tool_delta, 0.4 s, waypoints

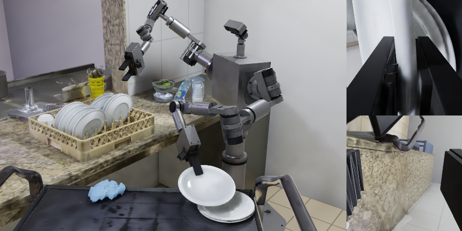R -235 456 1835, -36 38 -85, -16 -92 -35, 51. L 92 699 1300, 30 62 -72, -20 78 59, 8. Camera 844, 0 34 94, 100 0 0

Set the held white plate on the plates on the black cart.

R500500500500500500501 L459466531512483485493
